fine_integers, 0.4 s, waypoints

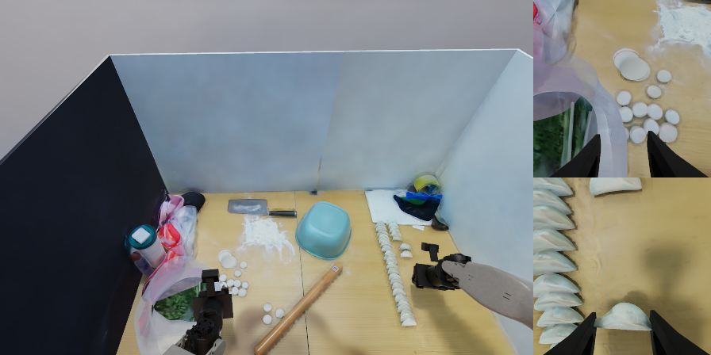R 506 -450 49, 25 -2 -97, -14 -99 -2, 42. L 450 211 125, 76 7 -64, 8 -100 0, 35. Base. Camera 157 61 927, 68 0 -73, 0 -100 0
50631,-45007,4893,31052,-2258,4032,4152,45037,21104,12538,-28111,-1156,-13099,3542,0,0,0

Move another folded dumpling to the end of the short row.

56355,-45798,4641,31164,-768,4064,4017,45009,21180,12549,-28033,-1223,-13111,3588,0,0,-8
